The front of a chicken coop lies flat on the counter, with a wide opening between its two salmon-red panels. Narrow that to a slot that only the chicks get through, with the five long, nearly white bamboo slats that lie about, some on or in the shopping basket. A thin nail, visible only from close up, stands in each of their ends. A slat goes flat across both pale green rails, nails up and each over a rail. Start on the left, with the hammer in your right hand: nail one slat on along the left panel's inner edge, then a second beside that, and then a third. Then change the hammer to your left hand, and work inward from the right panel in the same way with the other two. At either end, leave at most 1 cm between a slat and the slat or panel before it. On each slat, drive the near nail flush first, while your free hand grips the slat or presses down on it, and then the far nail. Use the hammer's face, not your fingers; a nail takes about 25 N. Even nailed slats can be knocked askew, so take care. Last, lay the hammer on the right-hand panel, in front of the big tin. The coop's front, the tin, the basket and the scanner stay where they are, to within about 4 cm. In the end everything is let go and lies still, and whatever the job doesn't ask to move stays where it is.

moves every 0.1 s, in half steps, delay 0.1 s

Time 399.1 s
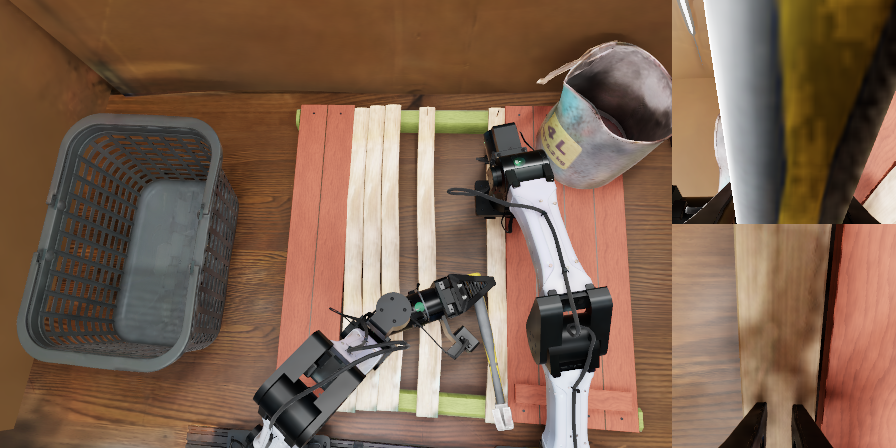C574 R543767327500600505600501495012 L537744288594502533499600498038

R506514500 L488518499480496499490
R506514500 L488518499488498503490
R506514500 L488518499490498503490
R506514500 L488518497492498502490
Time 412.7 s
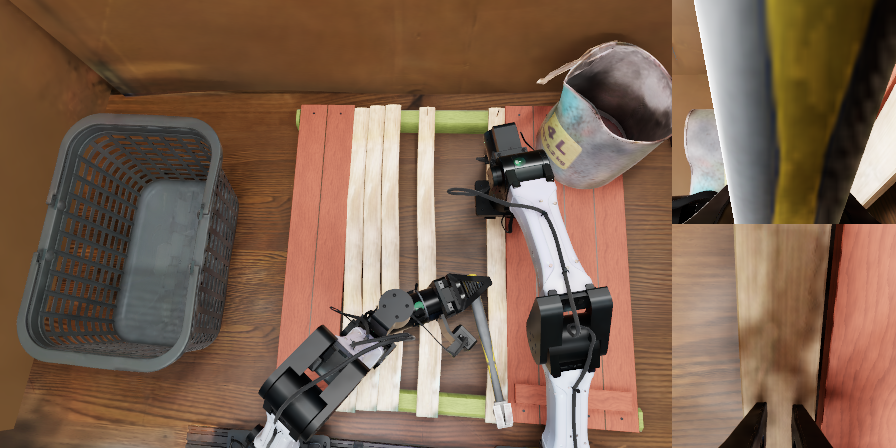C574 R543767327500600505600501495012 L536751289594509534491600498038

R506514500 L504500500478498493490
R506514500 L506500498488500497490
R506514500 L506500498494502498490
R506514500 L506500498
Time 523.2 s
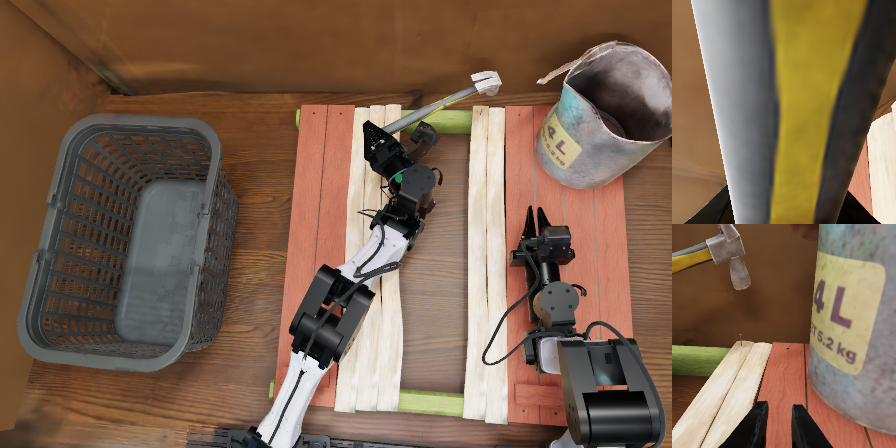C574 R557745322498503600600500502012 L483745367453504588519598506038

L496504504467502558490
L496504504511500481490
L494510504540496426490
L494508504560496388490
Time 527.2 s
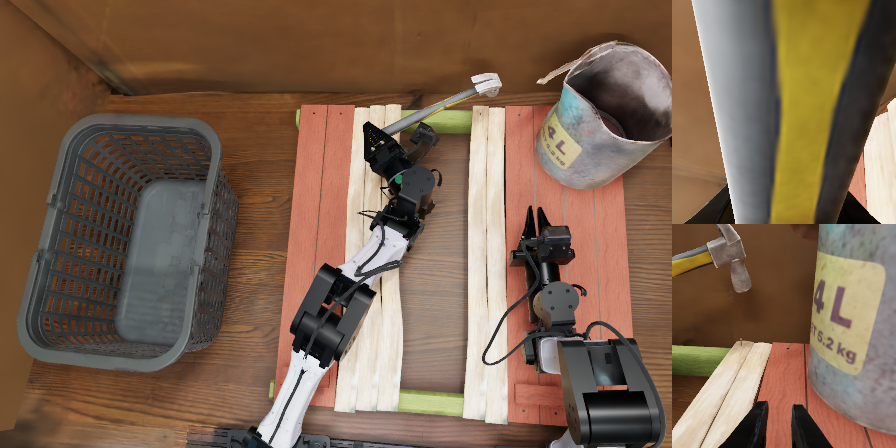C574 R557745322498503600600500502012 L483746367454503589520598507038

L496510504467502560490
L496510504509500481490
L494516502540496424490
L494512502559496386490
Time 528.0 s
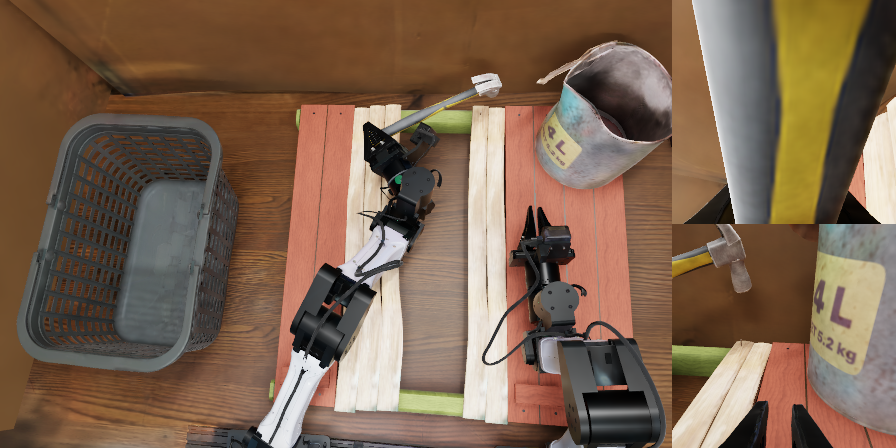C574 R557745322498503600600500502012 L483747367454503589520598507038

L496510504467502560490
L496510504509498481490
L494514502516498465490
L494510504516498471490
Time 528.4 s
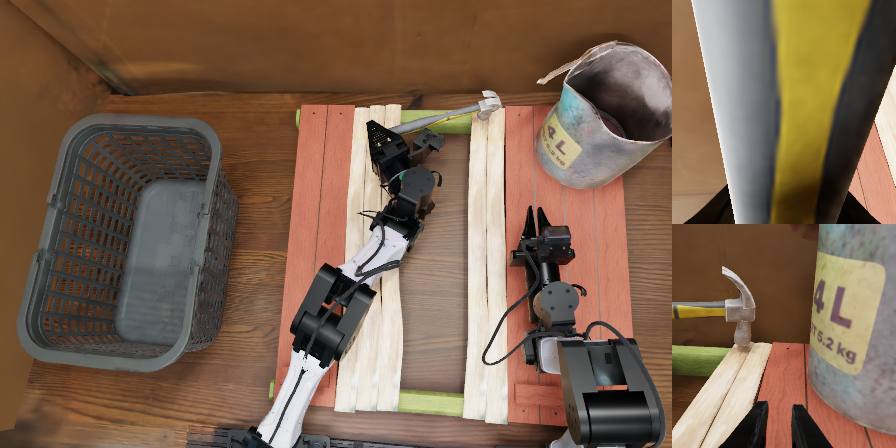C574 R557745322498503600600500502012 L483748367454504589505600498038

L494506504509498483490
L494506504506498492490
L494508504
L496508504
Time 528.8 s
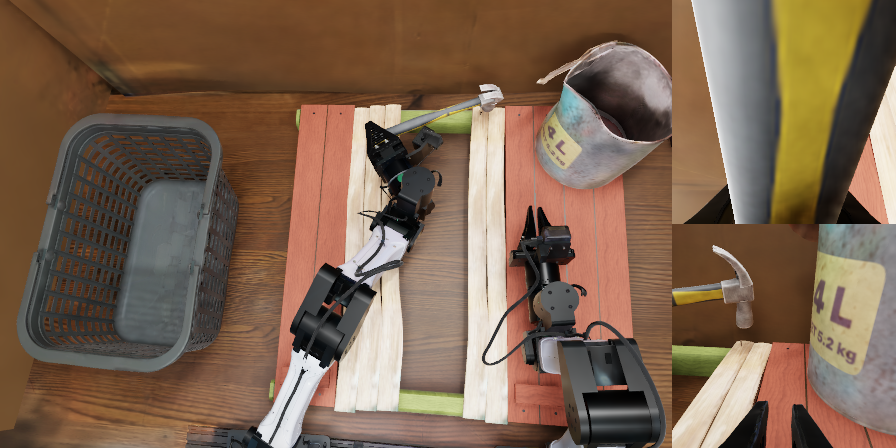C574 R557745322498503600600500502012 L483747367454504589512599502038

L496508504
L496504504
L496498504
L498490502
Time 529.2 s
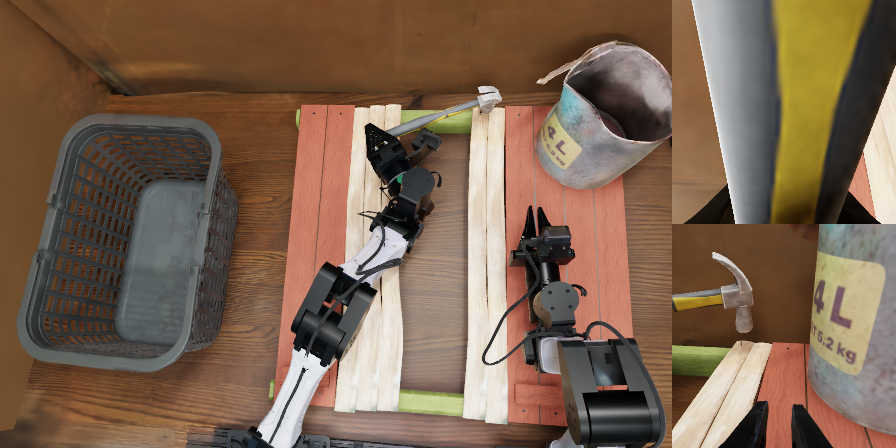C574 R557745322498503600600500502012 L483750367454505588512599501038

L500488502
L502490502
L504490502
L502490502
L500494504505500490490
L498500506511500479490
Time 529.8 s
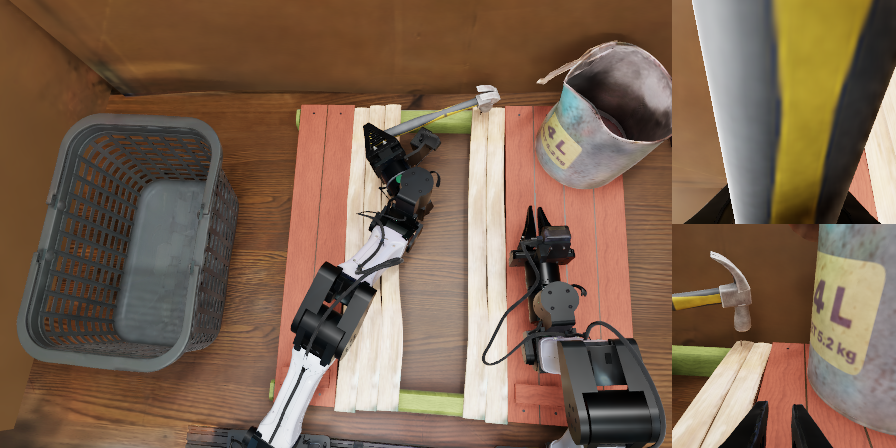C574 R557745322498503600600500502012 L482749367453504588513599502038

L498500504529500448490
L498502504543498421490
L498504504513500475490
L500504504478502539490
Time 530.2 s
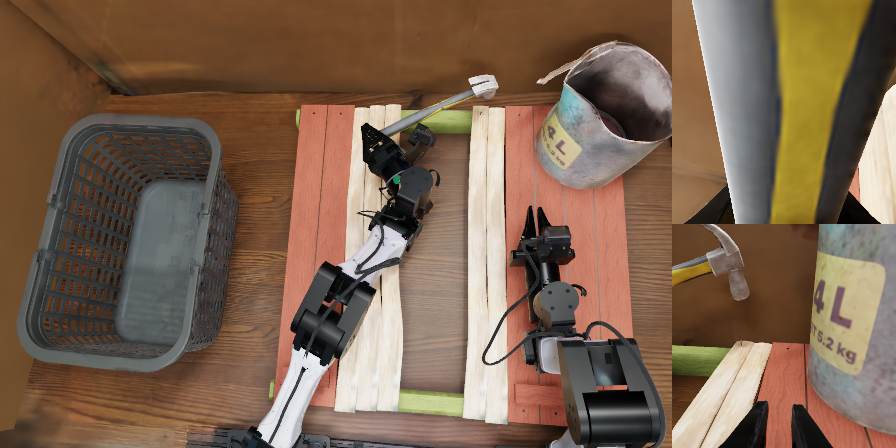C574 R557745322498503600600500502012 L482748367453503588537591516038

L500508502446504597490
L502516500426506631490
L502518498462504562490
L502518498505502484490
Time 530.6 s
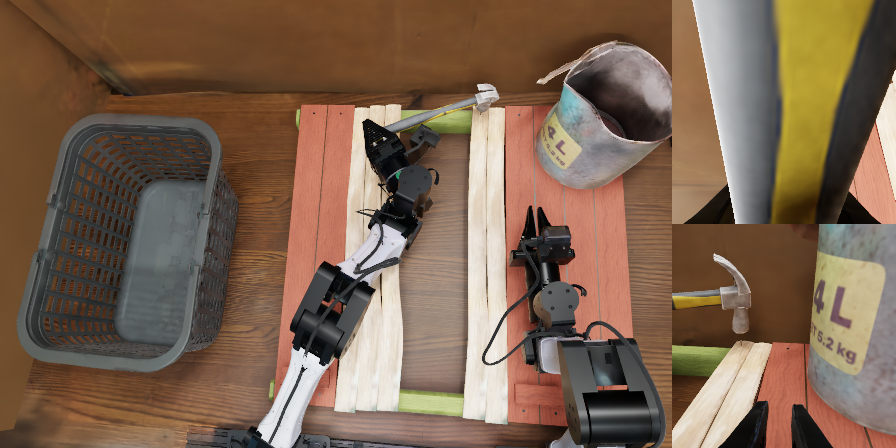C574 R557745322498503600600500502012 L482747368453502588499600497038

L502522498538500424490
L502520498559498386490
L502516498525500450490
L502514498483502525490
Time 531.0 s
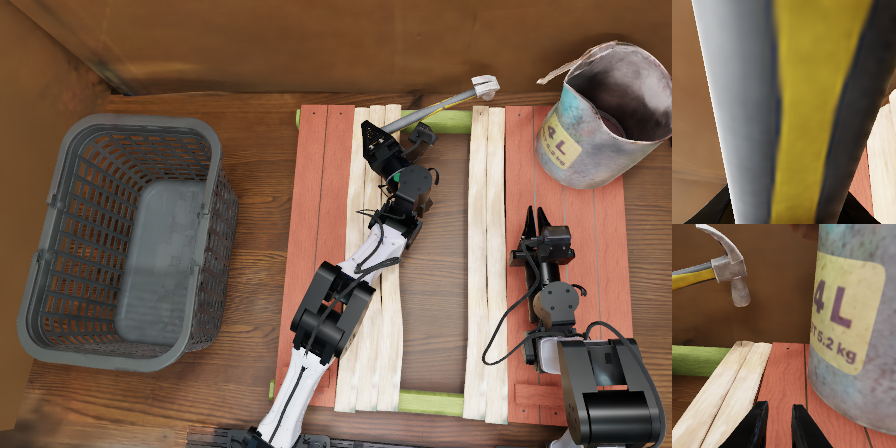C574 R557745322498503600600500502012 L482747368453502588535592516038

L502518498445504593490
L502520498423506629490
L502522498462504562490
L500520498505502484490
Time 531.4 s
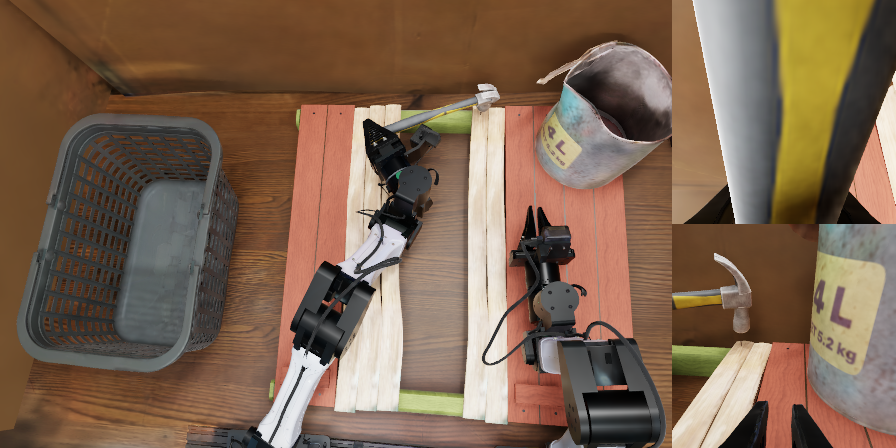C574 R557745322498503600600500502012 L482747368453502588499600497038

L500522498538500424490
L500520498557498386490
L500518498523500451490
L500516498481502525490
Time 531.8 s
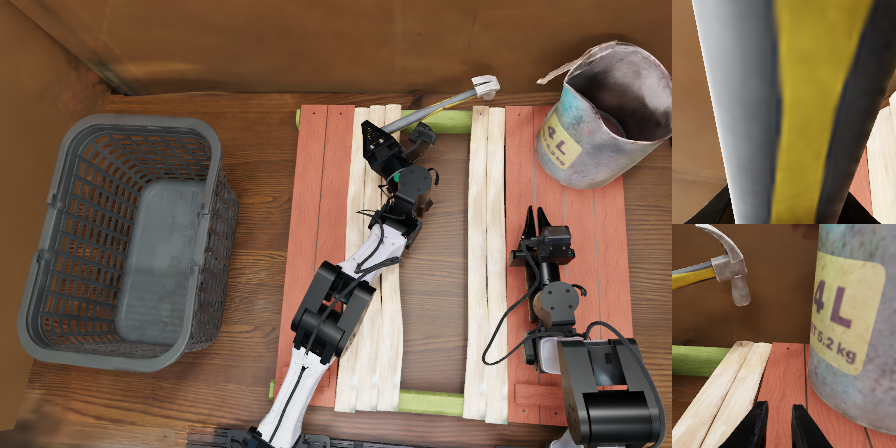C574 R557745322498503600600500502012 L482748368453502588535592516038

L500518498445504593490
L502518498425504629490
L502518498462504562490
L502518498505502484490
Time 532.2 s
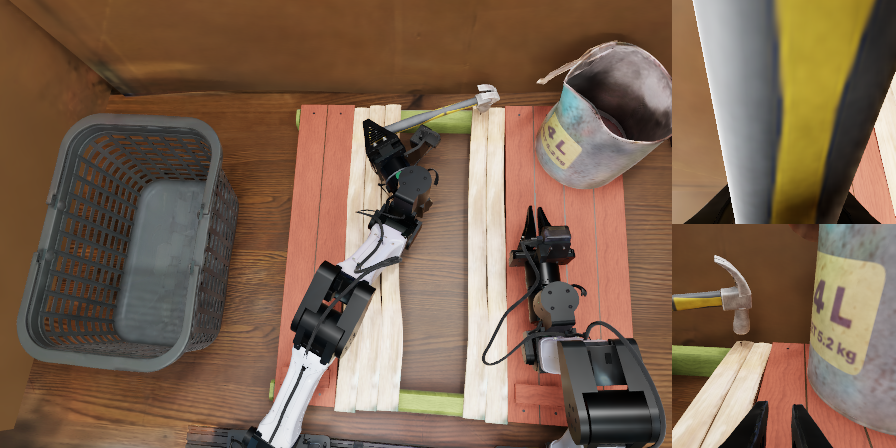C574 R557745322498503600600500502012 L482747368453502588499600497038

L500522496538500424490
L500520498557498386490
L500518498523500451490
L500516498481502525490
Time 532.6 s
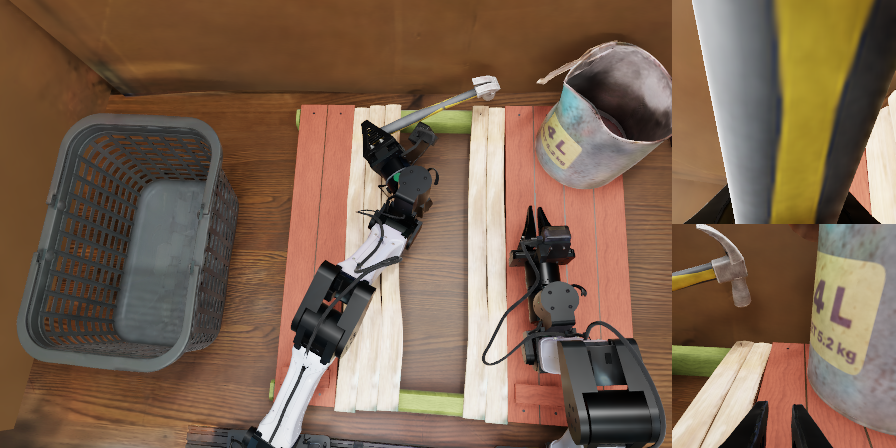C574 R557745322498503600600500502012 L482748368453502588535592516038

L500518498445504593490
L500518496425504629490
L500518496462502562490
L502520498505500484490
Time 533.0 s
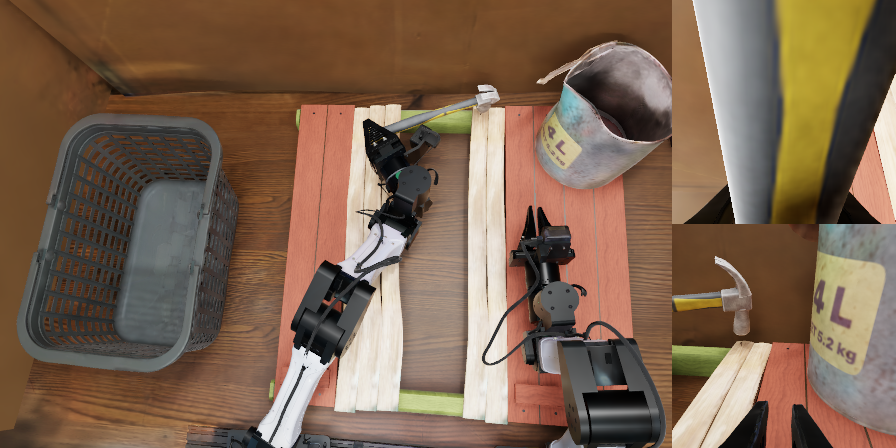C574 R557745322498503600600500502012 L482748368454502589498600497038

L500522496538498424490
L500520496557498386490
L500512496523500451490
L500510496483502525490
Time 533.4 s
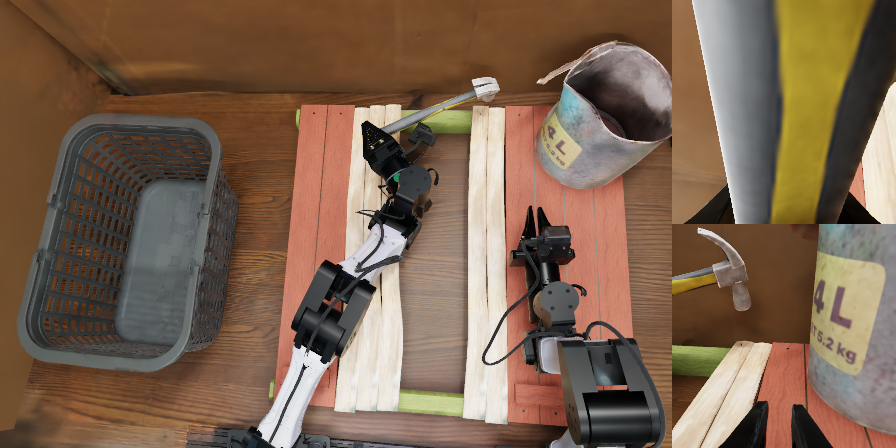C574 R557745322498503600600500502012 L482749368453503588535592516038

L500512496447504591490
L500512496427504628490
L500512496463502560490
L500514498505500484490
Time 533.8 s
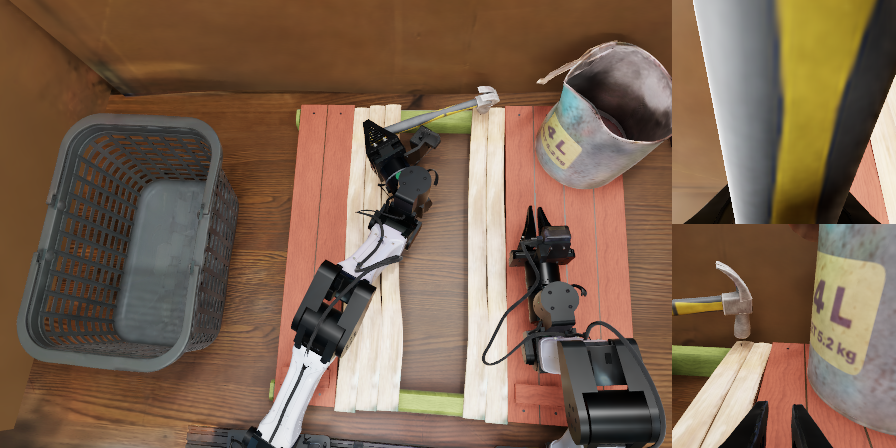C574 R557745322498503600600500502012 L482748369454502589499600497038

L500520496536498424490
L500516496557498386490
L500510496525498450490
L500510496485502525490
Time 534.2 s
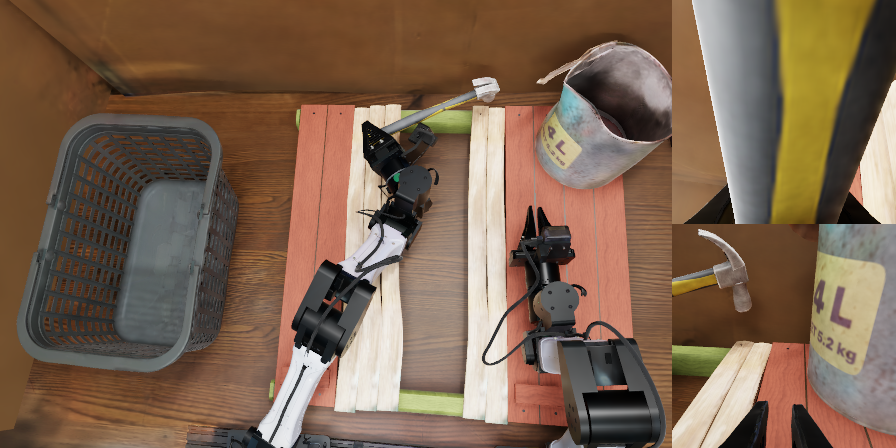C574 R557745322498503600600500502012 L482749369453503588535592516038

L500512496447504591490
L500516496425504629490
L500516496463502560490
L500516498505500484490
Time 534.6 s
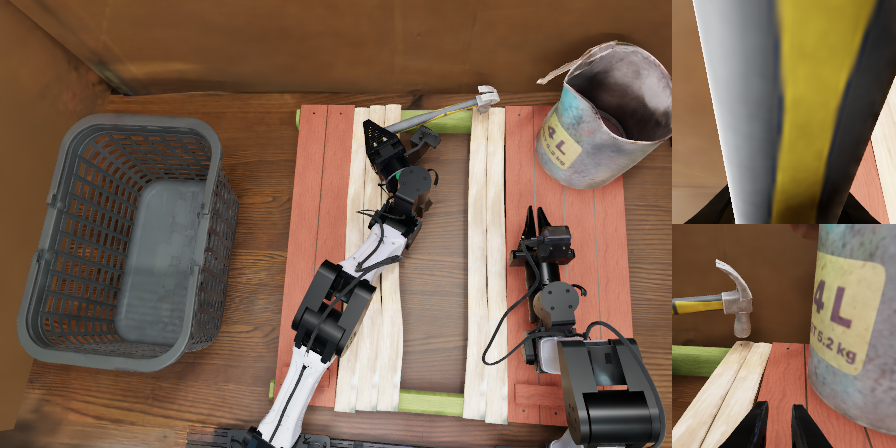C574 R557745322498503600600500502012 L482748369454502589499600497038

L500520496536498424490
L500518496557498386490
L500512496525500450490
L498512496483502525490
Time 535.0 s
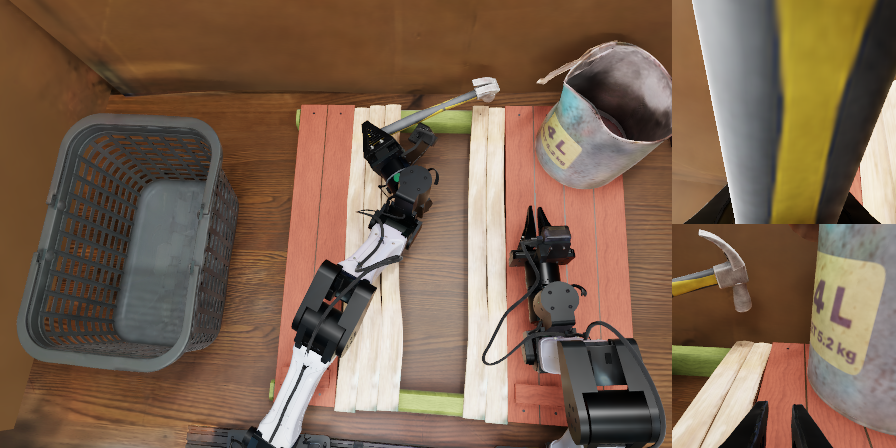C574 R557745322498503600600500502012 L482749369453502588535592516038

L500516496445504593490
L500518496425504629490
L500520496462502562490
L500520496503500484490
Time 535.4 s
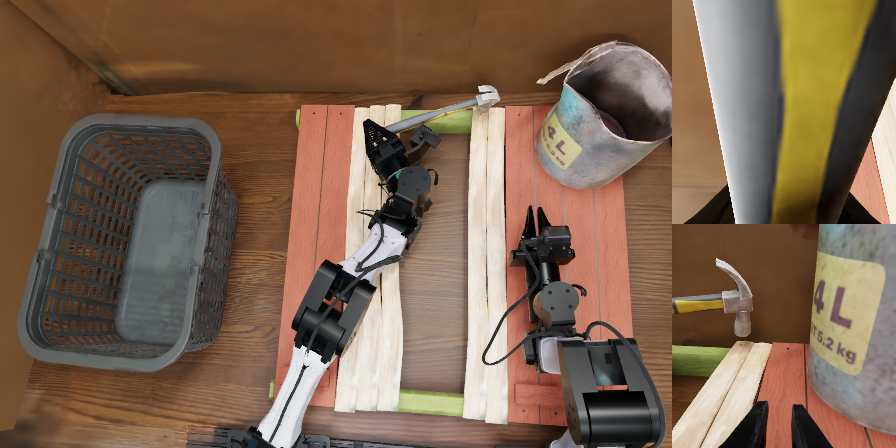C574 R557745322498503600600500502012 L482749369454502589499600497038

L498522496536498424490
L498518496557498386490
L500514496525498450490
L500514496483502525490
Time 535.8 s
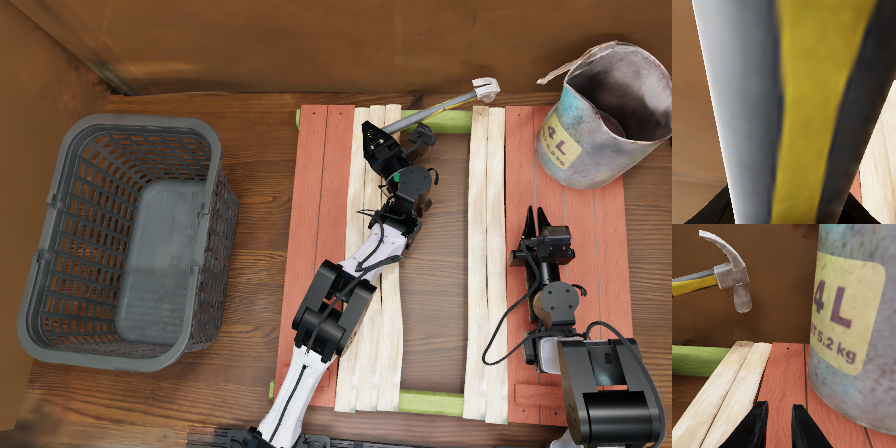C574 R557745322498503600600500502012 L482749369453502588535592516038

L498516496445504591490
L500518498425504629490
L500518498462502562490
L500518498505500486490
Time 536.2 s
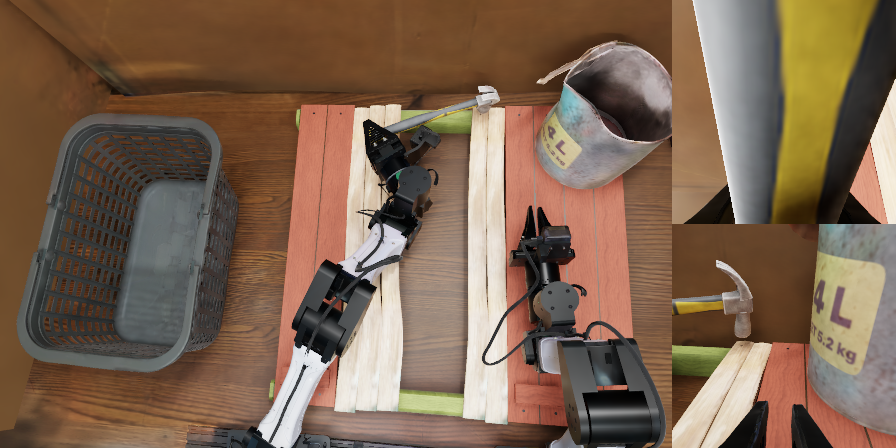C574 R557745322498503600600500502012 L482749369453502588499600497038

L500522496514500465490
L498522496510500471490
L498516496503500486490
L500516496
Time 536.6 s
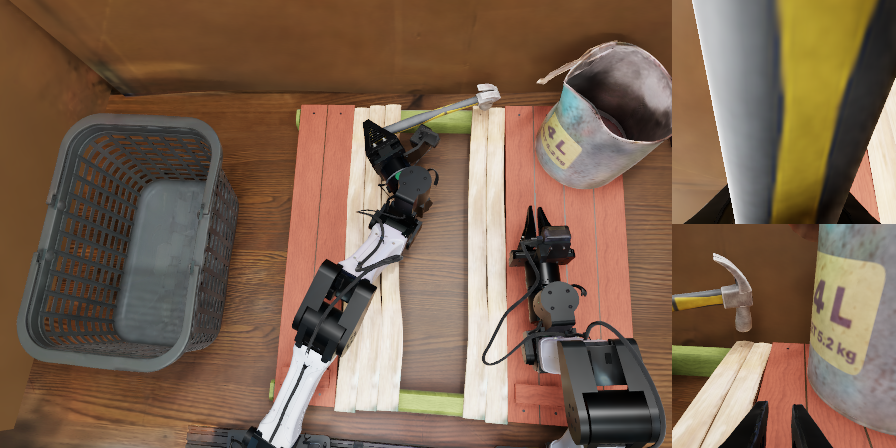C574 R557745322498503600600500502012 L482750369453502588513599504038

L498516496
L498516496
L498514496
L500512496
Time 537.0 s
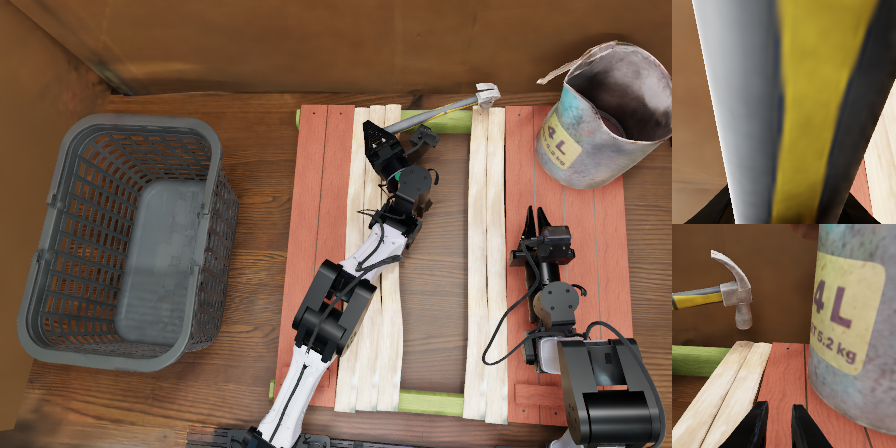C574 R557745322498503600600500502012 L482750369453503588514599504038

L498512496
L498510496
L500506498
hold
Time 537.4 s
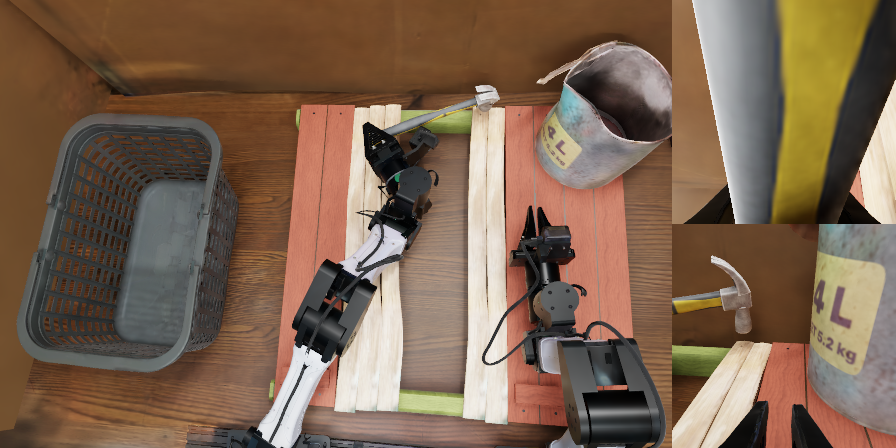C574 R557745322498503600600500502012 L482752368453504588513599502038

hold
hold
L500494504499500490490
L498490506499500478490
L500480506521498447490
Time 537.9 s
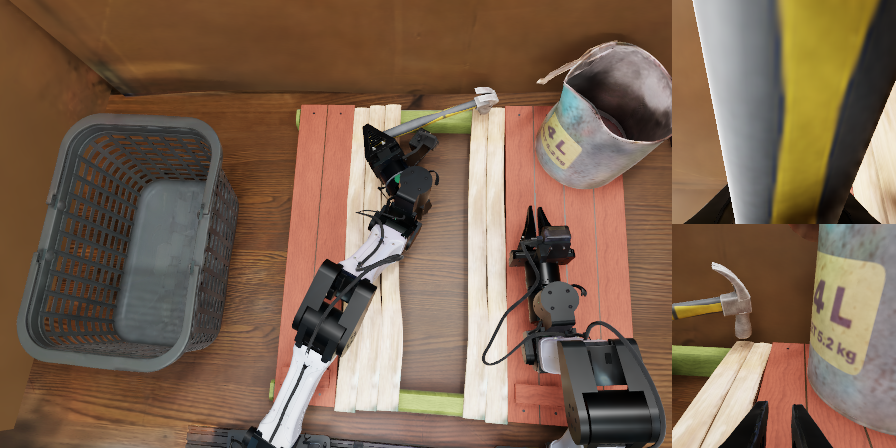C574 R557745322498503600600500502012 L482756368453510588513599496038

L500456508549494413490
L502456508524498465490
L506460508488506529490
L512462507455514589490
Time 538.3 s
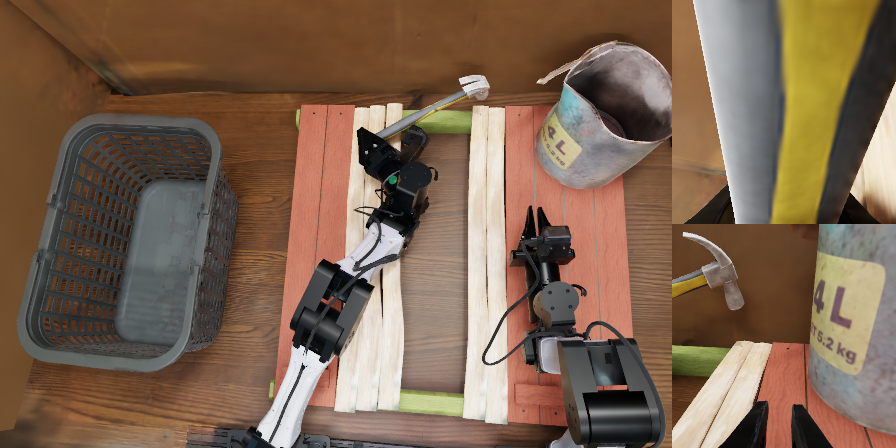C574 R557745322498503600600500502012 L480755368451511586531595506038

L512462507437518622490
L512462507475510554490
L510472505511502483490
L508498502534496430490
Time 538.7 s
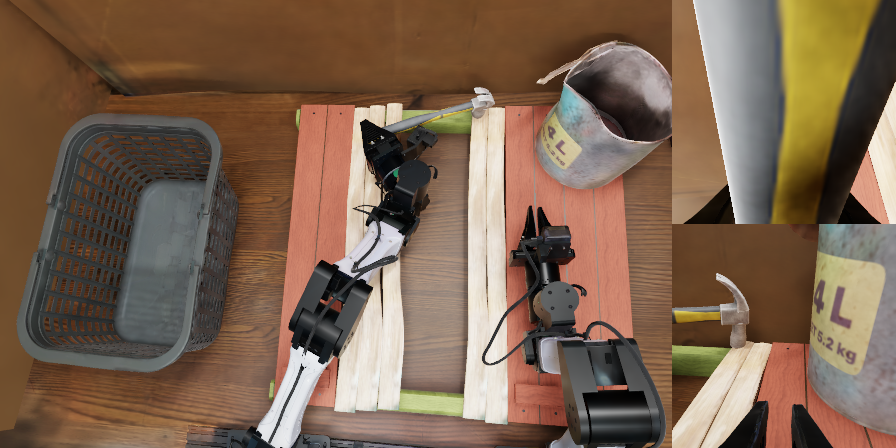C574 R557745322498503600600500502012 L480752369452509587504600492038

L508494504558492392490
L508482504531498450490
L508478506493506520490
L508482504455512587490
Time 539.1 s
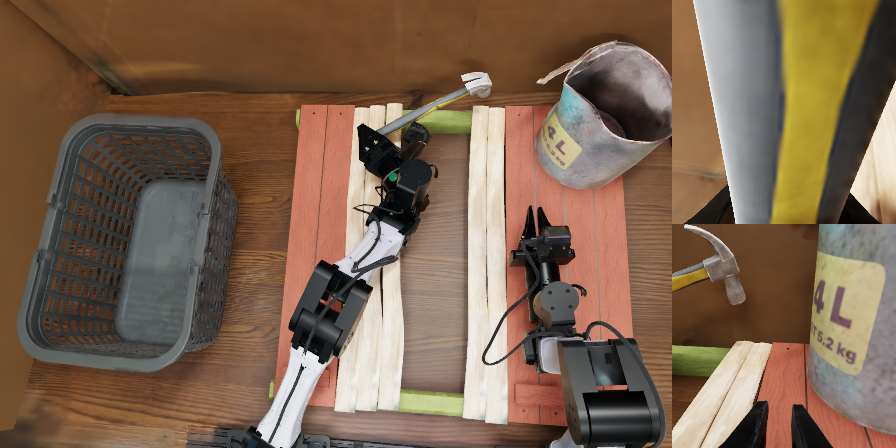C574 R557745322498503600600500502012 L480753369452510587532595507038

L506486504435516622490
L506486504471508556490
L506486504515500479490
L504502502536496430490
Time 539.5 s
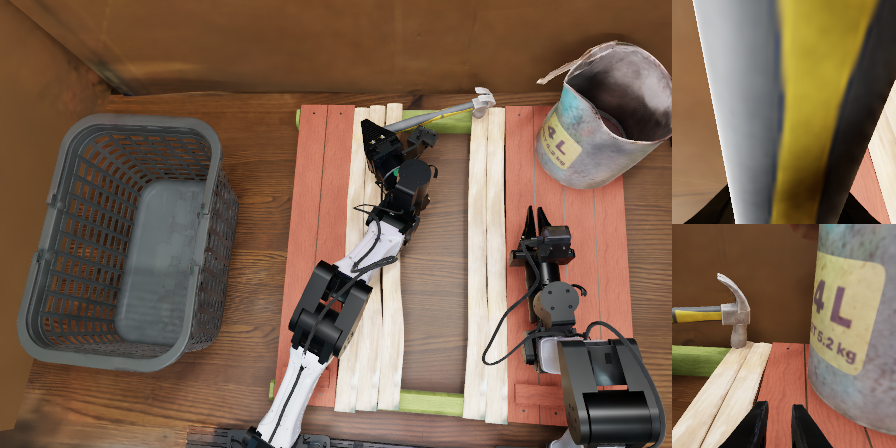C574 R557745322498503600600500502012 L480751369453509588504600492038

L506498502558492392490
L506492504529498448490
L504492504489504521490
L504492504453510587490
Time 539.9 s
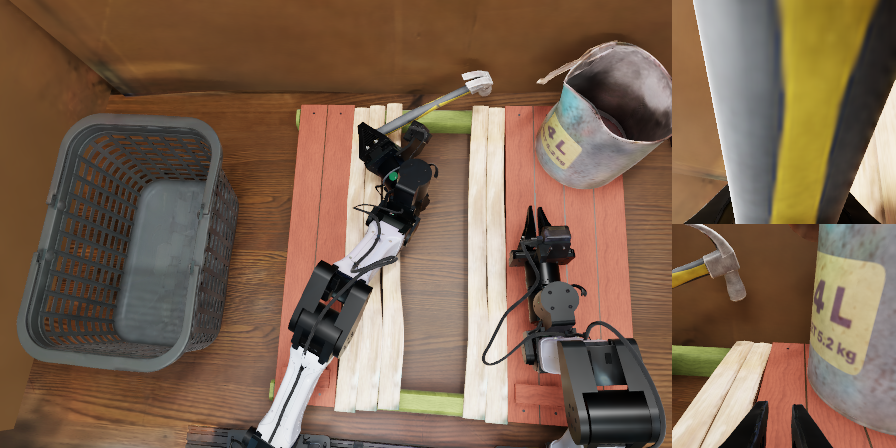C574 R557745322498503600600500502012 L480752369452510587532595507038

L504492504433514624490
L504492504471508556490
L504492504513500479490
L504504502514500469490
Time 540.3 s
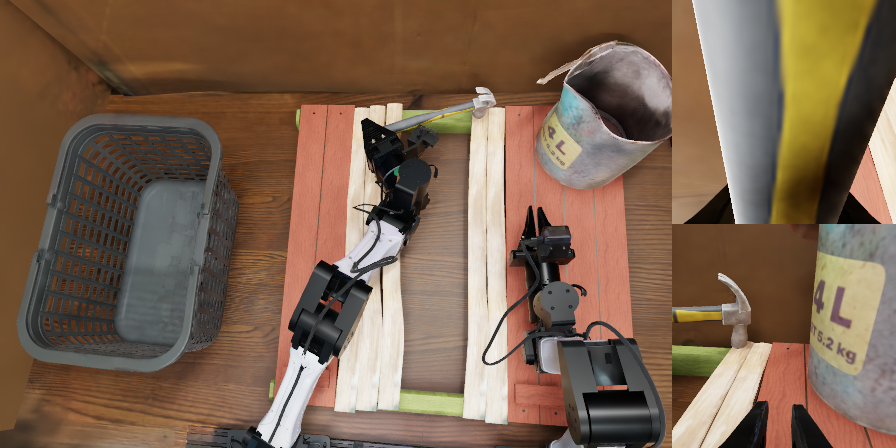C574 R557745322498503600600500502012 L481751369453509588503600492038

L502500502512500473490
L504496504509500483490
L502496502506500492490
L502494502
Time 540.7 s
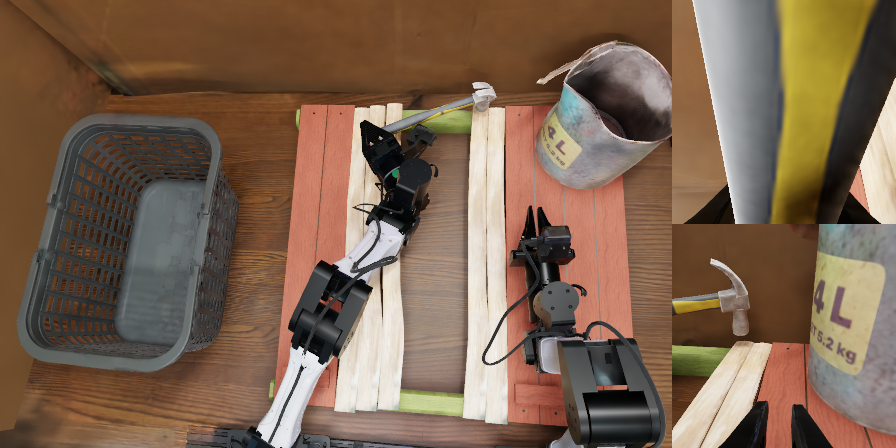C574 R557745322498503600600500502012 L481752369453510588514599496038

L504494504
L502494504
L502494502
L502494502
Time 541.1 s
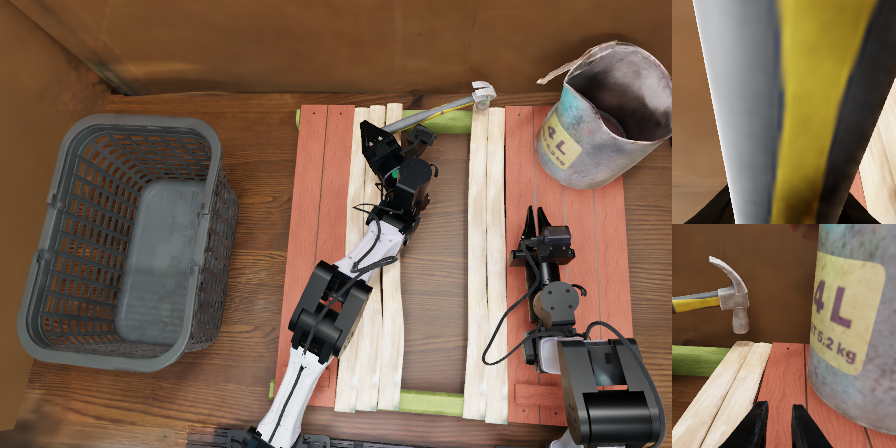C574 R557745322498503600600500502012 L481752369453510588515599497038

L502494502
L502490502504500496490
L502484502506500492490
L502476494509504483490
L503466488513510477490
L502460472514518471490
